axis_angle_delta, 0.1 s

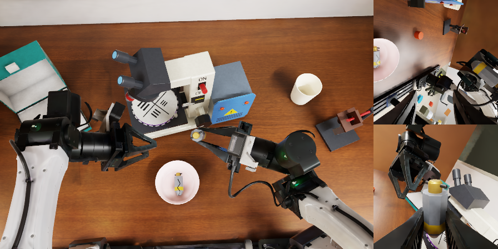R 237 -4 281, 31 95 7, 86 -31 41, 24. L 225 115 243, 8 -87 -49, 19 -47 86, 42. Camera 24 44 888, 37 -3 -93, -4 -100 1

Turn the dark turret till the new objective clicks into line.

right position: 1.9 2.4 -2.9; rotation: 0.11 0.50 -0.86 15.4; gripper: 1.4
left position: 1.1 2.0 -1.6; rotation: 0.17 -0.96 -0.24 15.1; gripper: 4.3
